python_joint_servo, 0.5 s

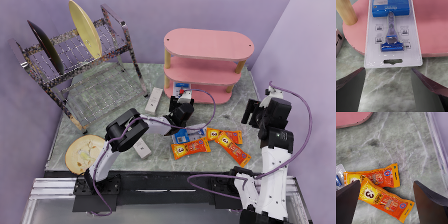R joints -16 44 56 -48 -1 0, 229 -367 245, 78 -20 -59, -26 -97 0, 74. L joints -55 128 77 29 -47 -13, 412 -80 74, 96 -11 -26, -13 -99 -5, 64. Camera -172 13 941, 52 -2 -85, -1 -100 2
right.servo_j([-0.285, 0.775, 0.976, -0.833, -0.018, -0.008])
right.gripper.move(0.074)
left.servo_j([-0.966, 2.240, 1.351, 0.499, -0.814, -0.225])
left.gripper.move(0.064)

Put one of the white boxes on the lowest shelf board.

right.gripper.move(0.075)
left.servo_j([-0.885, 1.991, 0.983, 0.697, -0.681, -0.162])
left.gripper.move(0.075)
